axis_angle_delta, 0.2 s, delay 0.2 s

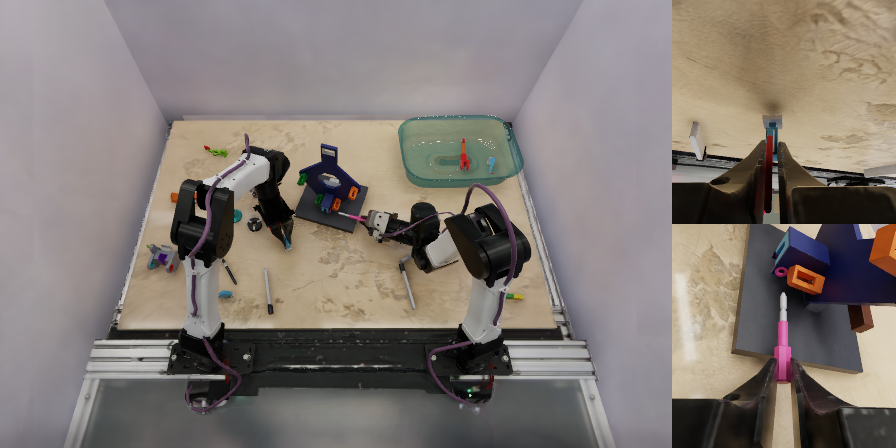R 360 -66 45, 43 88 -22, 82 -27 51, 12. L 301 146 40, -27 -12 -96, 49 -87 -3, 8. Camera -155 12 954, 48 0 -87, 0 -100 0

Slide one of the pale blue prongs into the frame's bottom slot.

right position: 0.0 0.0 0.0; gripper: 0.0
left position: 0.4 -0.1 1.3; rotation: -0.27 -0.96 0.02 1.6; gripper: 0.0
